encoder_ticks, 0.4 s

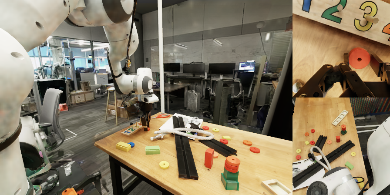R joints 26 45 3 -99 -6 144 87, 584 319 14, 0 0 -100, 82 58 0, 36. Camera 78 -290 375, 63 75 -22, 76 -65 -3
2340,2561,2085,925,1982,3684,3040,36

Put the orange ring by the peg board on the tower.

2330,2467,2093,880,1986,3631,3021,0
